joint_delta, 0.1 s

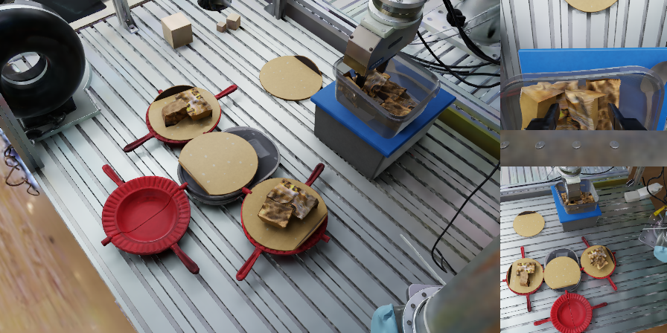R joints -36 -89 97 -98 -90 -37, 461 -197 169, 0 -1 -100, 2 -100 1, 57. Camera 141 399 729, 44 -39 -81, -65 -76 2

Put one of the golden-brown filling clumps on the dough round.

R500499505496500503501
